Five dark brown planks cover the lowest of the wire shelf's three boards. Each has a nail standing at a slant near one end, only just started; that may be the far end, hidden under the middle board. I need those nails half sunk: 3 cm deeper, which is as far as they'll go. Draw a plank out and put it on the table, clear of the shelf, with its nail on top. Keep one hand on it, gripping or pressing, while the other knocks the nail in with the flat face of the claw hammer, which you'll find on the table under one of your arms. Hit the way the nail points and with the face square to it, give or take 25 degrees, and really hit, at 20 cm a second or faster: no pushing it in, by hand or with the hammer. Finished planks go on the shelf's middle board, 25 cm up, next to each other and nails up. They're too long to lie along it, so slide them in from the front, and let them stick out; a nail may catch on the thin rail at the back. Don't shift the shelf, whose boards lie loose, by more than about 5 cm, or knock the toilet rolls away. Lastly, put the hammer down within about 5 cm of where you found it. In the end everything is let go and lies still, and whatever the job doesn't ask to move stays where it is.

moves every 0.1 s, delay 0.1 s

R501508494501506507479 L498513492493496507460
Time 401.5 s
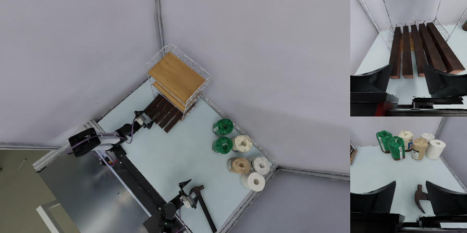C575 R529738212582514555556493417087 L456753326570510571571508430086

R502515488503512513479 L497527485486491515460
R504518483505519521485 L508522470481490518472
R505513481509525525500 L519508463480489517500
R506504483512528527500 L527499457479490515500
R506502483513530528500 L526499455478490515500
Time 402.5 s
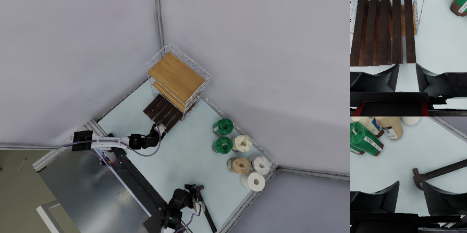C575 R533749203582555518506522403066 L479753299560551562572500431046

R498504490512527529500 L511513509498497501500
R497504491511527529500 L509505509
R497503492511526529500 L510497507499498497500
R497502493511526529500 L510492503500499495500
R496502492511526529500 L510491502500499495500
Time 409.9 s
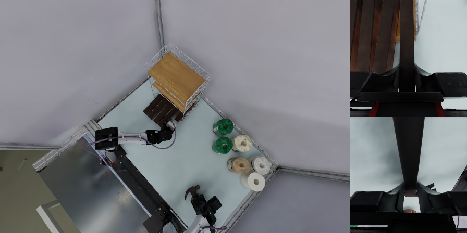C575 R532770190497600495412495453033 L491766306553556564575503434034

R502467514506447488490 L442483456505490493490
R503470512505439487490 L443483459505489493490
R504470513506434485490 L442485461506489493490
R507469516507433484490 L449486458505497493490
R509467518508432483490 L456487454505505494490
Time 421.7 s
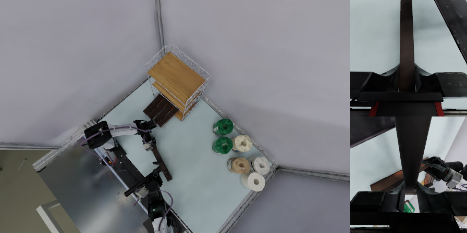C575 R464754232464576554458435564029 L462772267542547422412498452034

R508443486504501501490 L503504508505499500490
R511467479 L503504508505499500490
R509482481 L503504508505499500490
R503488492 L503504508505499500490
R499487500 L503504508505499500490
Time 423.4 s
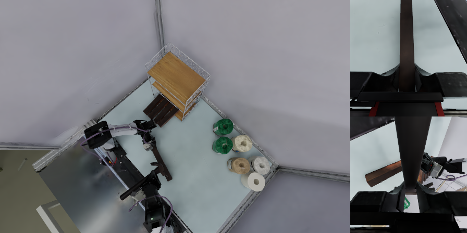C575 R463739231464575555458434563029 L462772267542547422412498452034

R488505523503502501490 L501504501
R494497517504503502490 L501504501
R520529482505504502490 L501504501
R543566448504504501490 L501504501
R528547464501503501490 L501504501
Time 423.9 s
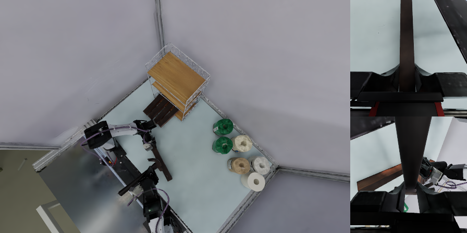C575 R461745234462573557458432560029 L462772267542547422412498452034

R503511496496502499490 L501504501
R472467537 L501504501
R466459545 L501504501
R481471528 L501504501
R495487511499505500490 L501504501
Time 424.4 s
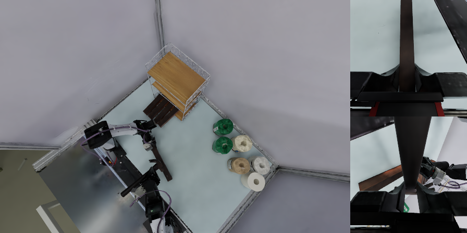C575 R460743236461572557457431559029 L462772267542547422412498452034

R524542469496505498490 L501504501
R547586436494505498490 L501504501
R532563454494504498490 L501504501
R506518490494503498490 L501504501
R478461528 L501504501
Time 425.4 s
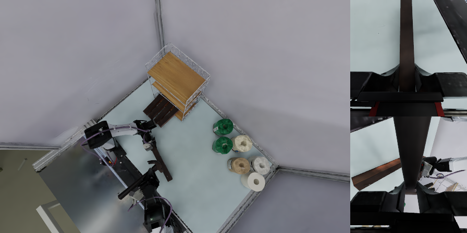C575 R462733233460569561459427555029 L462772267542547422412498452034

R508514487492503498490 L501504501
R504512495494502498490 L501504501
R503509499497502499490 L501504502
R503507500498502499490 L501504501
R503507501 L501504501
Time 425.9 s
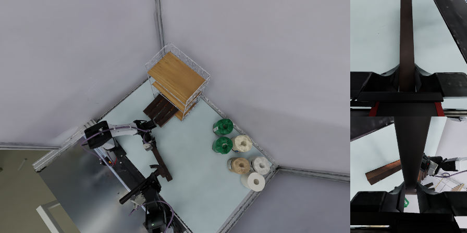C575 R464735228462573557459431560029 L462772267542547422412498452034

R503506501 L501504501
R502506501 L501504501
R502505501 L501504502
R501503500 L501504501
R501503500 L501504501
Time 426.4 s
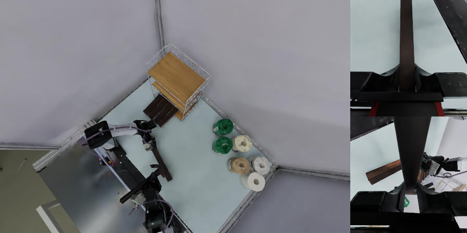C575 R465735228463574557458432561029 L462772267542547422412498452034

R500502500 L501504501
R500502500 L501504501
R500495501498500500490 L503493499499500499490
R500488503497500500490 L506482497497499497490
R499474508497500500490 L509468494495500494490
R497458512 L512455492493501491490
R495449517503499501490 L513444491491500490490
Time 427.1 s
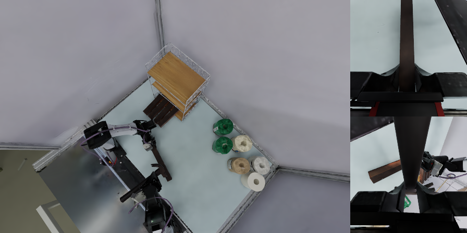C575 R465735229465577554459436565029 L461771267541549423413497451034

R494449517505499502490 L517435492490500489490
R497468508 L524427495491495487490
R498484500 L529422498491491485490
R499494495 L527424500492480485490
R499496494497498500490 L527426502492473485490
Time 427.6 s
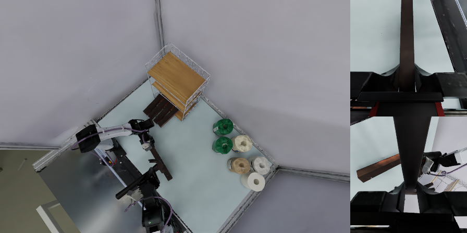C575 R464722235464573558460432561029 L460762268546551427417494444034

R499493497 L522433502492467485490
R498492498 L520438502492465486490
R497491499 L521441502493464486490
R497492499 L522440503494464485490
R497495499 L523437505495462483490
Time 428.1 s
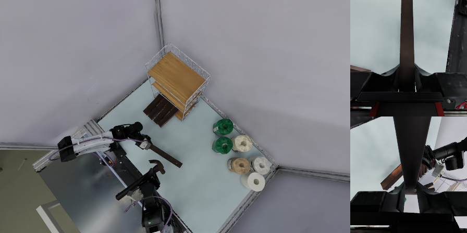C575 R464721235464574556460433563029 L458753271572555457452494413034

R498498499 L524434508496460481490
L525433509496459479490
L524432510494458479490
L522433510493457479490
L521429509492456478490
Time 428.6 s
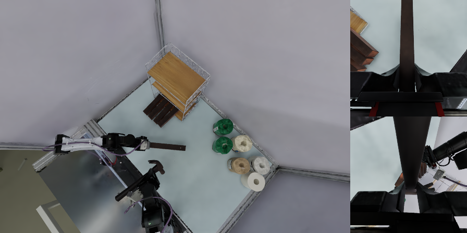C575 R464721234463574556459433562029 L457749273580559497496499400034

L523423508492456476490
L525420506492456474490
L523423506491455475490
L518430506491455477490
L514434507494457480490
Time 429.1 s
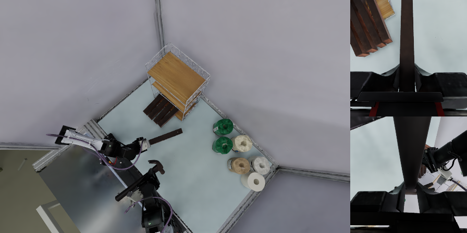C575 R464721234463574556459433562029 L455742276572560536541506409034

L511439509497459483490
L511433508499468484490
L511428508500476485490
L512423507500485485490
L513421507501491485490
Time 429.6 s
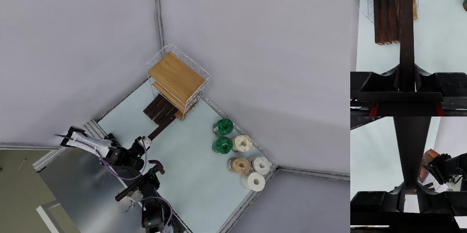C575 R464721234463574556459433562029 L456728278552559562571510430034

L514427507501494485490
L514433507501495485490
L513448507501495485490
L511460505501496485490
L510469503500497485490
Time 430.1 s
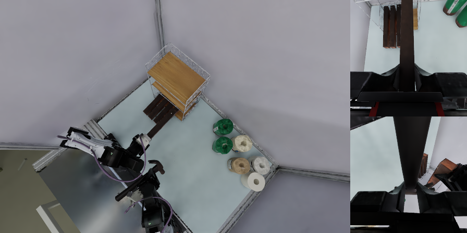C575 R464721234463574556459433562029 L458712279550557565574510434034

L511471502499497485490
L513470501499497484490
L513470501499497484490
L513472501499498484490
L511478500499498487490
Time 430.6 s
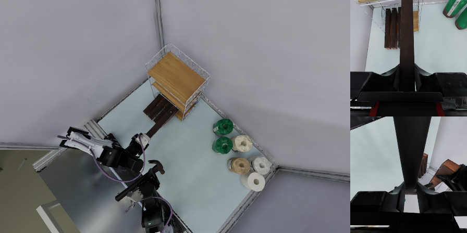C575 R464721234463574556459433562029 L458709280551555566575509434034

L508486499498499490490
L505491498498500493490
L502495498498500496490
L500498499
hold
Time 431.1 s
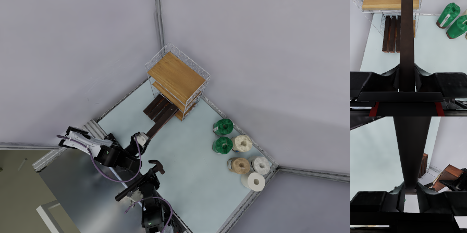C575 R464721234463574556459433562029 L461705280555550567577501436034

hold
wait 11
L505499500502501496490
L509496502506502493490
L515497506506503492490
L519501512507503495490
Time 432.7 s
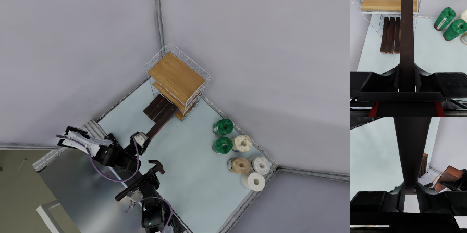C575 R464721234463574556459433562029 L462703280558548566576497435034

L526502516505504497490
L531504518503505499490
L537503520501507499490
L542503520499509499490
L546503523499509499490
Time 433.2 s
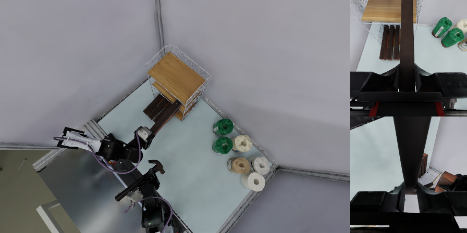C575 R464721234463574556459433562029 L468702288561542567575495434034

L550505525499509500490
L552506525499509501490
L553501525498509499490
L550497521496508498490
L547494518494508498490
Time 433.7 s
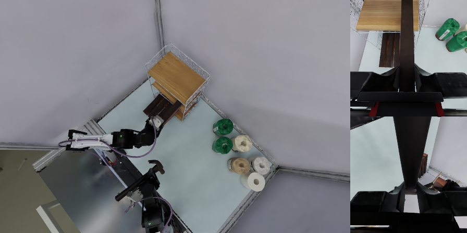C575 R464721234463574556459433562029 L480706302558547566576499434034

L545495515493507499490
L544498514493507500490
L538501512495506500490
L533502510496506499490
L530500509498506498490
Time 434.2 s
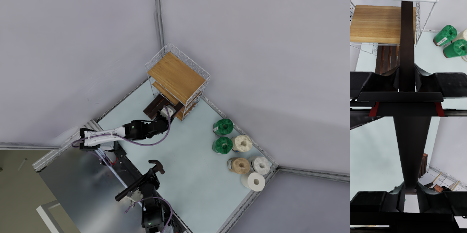C575 R464721234463574556459433562029 L493704310558552563576496435034

L530496510500506496490
L526499510502504495490
L522504510503503495490
L515512510504501497490
L509522512505499500490
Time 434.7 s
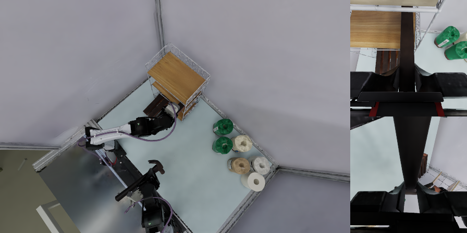C575 R464721234463574556459433562029 L497706314557552564575497434034

L507522510504499501490
L506513508504500500490
L506507505
L506507504
L507506503
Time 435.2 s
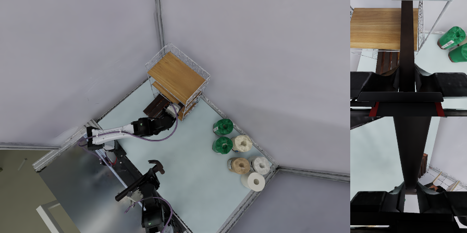C575 R464721234463574556459433562029 L497709316555550567577501436034

L507506503
L506505502
L505504501
L504503499
L503502498
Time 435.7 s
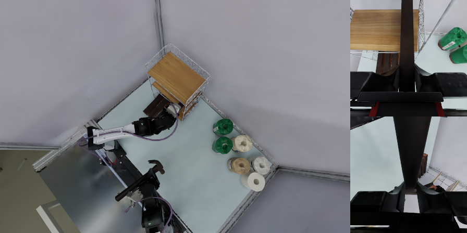C575 R464721234463574556459433562029 L498711318555549567577501436034

L503502497
L503502497
L503502497
L502502498
L501502498
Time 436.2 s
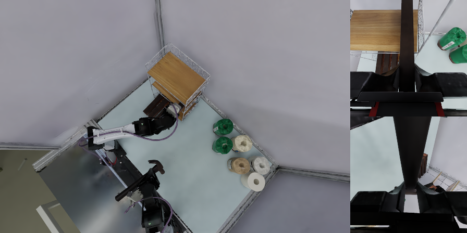C575 R464721234463574556459433562029 L499711318556549567576501435034

L501502499
L501502499
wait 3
L500501499499500500514
L500501500499500500507
L500501499499500500507
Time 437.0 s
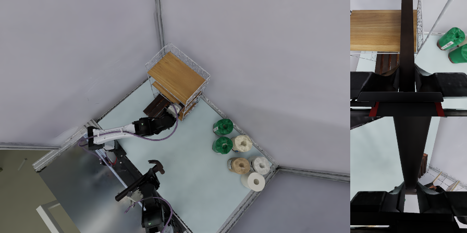C575 R464721234463574556459433562029 L499710317557548567576500435038

L497504499
L495506498499500504500
L495506499499500504500
L495506499499500504500
L491499497498499505500
L487491495498499506500
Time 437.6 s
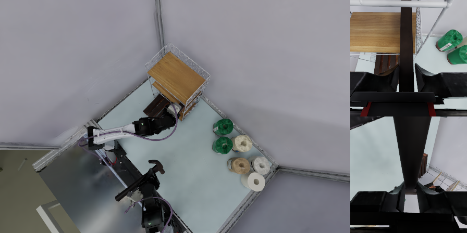C575 R464721234463574556459433562029 L500710317557548567576499435041

L485478491499498504500
L485471489500498502500
L474479478500497501500
L464488467501496501500
L453494458501497501500
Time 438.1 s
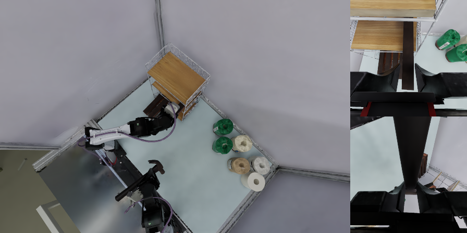C575 R464721234463574556459433562029 L496703314556550566577500436041

L446494455501496500500
L448497459501498498500
L452503462500499498500
L459524484500502499519
L466538504499504500519
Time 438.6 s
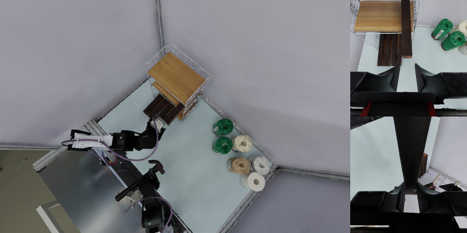C575 R464721234463574556459433562029 L480701295560549563574497433043

L474552522499502499514
L486553528499502497500
L501556522500502494487
L511558516501503493487
L516560510502503494490
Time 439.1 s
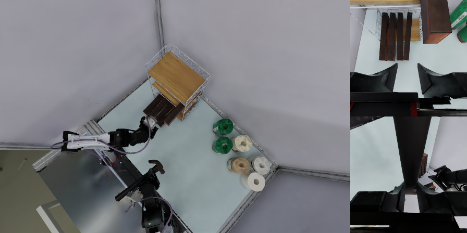C575 R464721234463574556459433562029 L468725302556554563575499434052

L517558509502503494500
L517547509502502495500
L515539510502502496500
L516527511502502496500
L516521513502501496500
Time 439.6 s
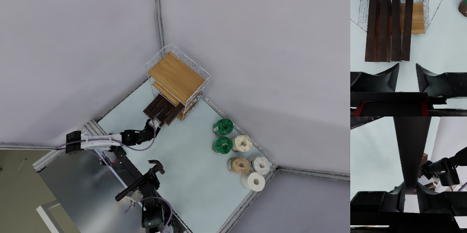C575 R464721234463574556459433562029 L470749305557555562574499433047

L513522513502501498500
L509525513501500501500
L504519508
L502510505
L501504502
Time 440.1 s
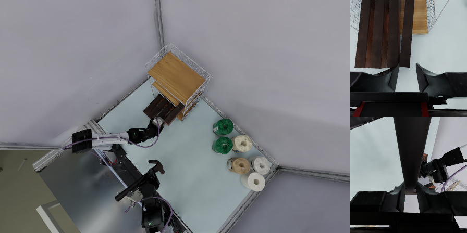C575 R464721234463574556459433562029 L473757309556555562575499434047

L500502502
L499503501
L498504501
L498504501
L498503501
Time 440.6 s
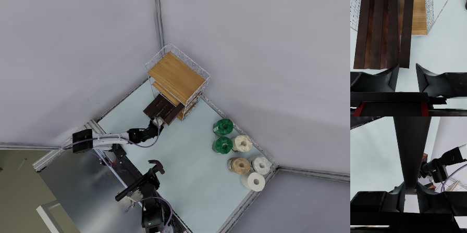C575 R464721234463574556459433562029 L474757309557554562574499433047

hold
hold
hold
hold
L507500506500501500500
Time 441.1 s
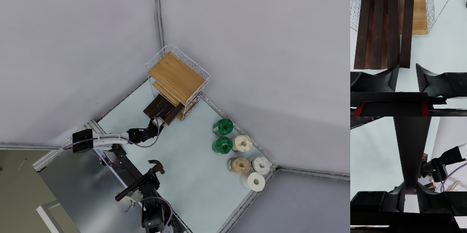C575 R464721234463574556459433562029 L474757310557554562574500433047

L514500512500502499500
L522499520
L529494524
L536488526501502496500
L537486527501502496500
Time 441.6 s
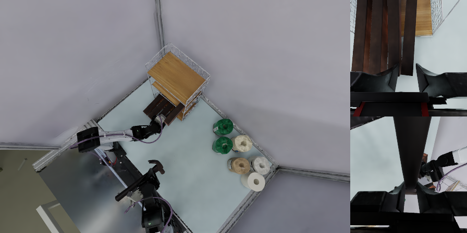C575 R464721234463574556459433562029 L477761316555556562574501433047

L533488525501501496500
L528490523501500497500
L520489515501500497500
L515487508501501497500
L511487504501501497500
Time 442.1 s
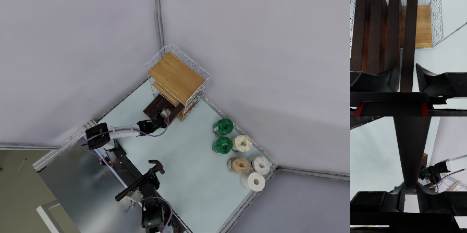C575 R464721234463574556459433562029 L484762324555556562574501433047

L510487503501501497500
L510487503501500497500
L510487503501500497500
L508489503501500497500
L503495501
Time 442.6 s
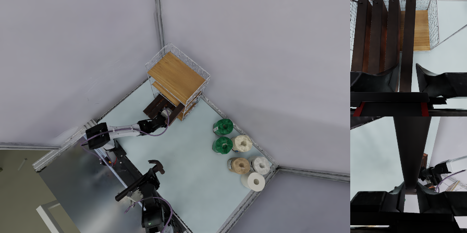C575 R464721234463574556459433562029 L487759324557554562574500433047

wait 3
L501504500
L502507500501500499500
L501513500
L500516500500499499500
L498517497500496500492
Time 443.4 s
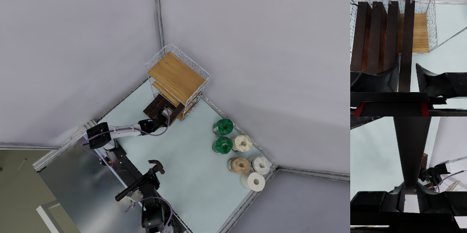C575 R464721234463574556459433562029 L488759325557553562574499433047

L495518494500493501492
L496518491500493500494
L498517489500493499500
L498520488499496500500
L497525490
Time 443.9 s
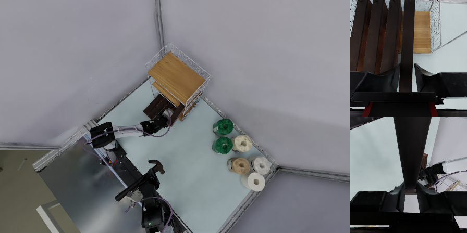C575 R464721234463574556459433562029 L489763325554553566577500437039

L495522492
L494517493
L495509494
L497505495
L496505495
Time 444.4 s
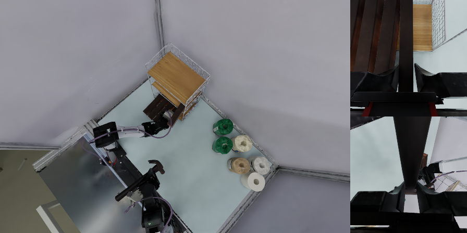C575 R464721234463574556459433562029 L489767324553554566578500437039

L495506494
L496506495
L497503497
hold
hold
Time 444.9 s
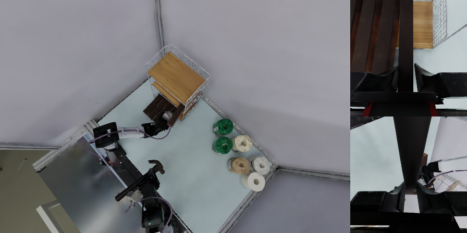C575 R464721234463574556459433562029 L488769322552554566579500438039

hold
L500500500500500501461
L500500500500501501461
L500500499500501501468
L500500499500501501467
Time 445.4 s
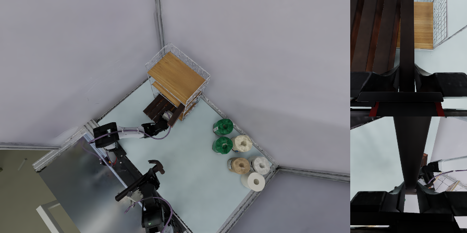C575 R464721234463574556459433562029 L488768322552553567579500439034

L500500500500501501467
L499495500501501500490
L499490500502500500490
L497486497503500499490
L494481494504499499490
L490476488504499498490
L487472484504498497490
L477473475503496496490
L469475468503494495490
L458478461504492494490
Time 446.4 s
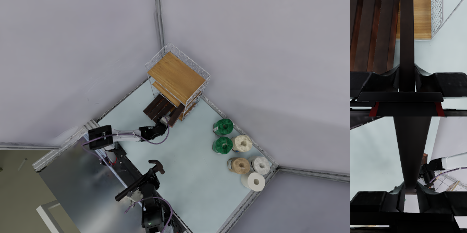C575 R464721234463574556459433562029 L481767314551555566577504436034

L453480459504491494490
L452481459505491493490
L453481460505491493490
L462481457504501492490
L469482454503510493490
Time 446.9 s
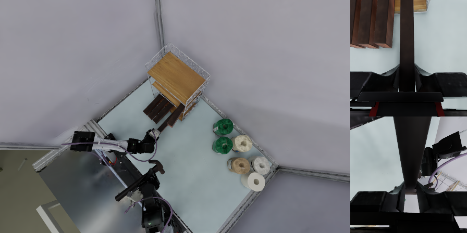C575 R464721234463574556459433562029 L464766291554556563574505433034

L485482465503524492490
L500481475503533492490
L508484486503538493490
L515483486502542492490
L518480482500545491490
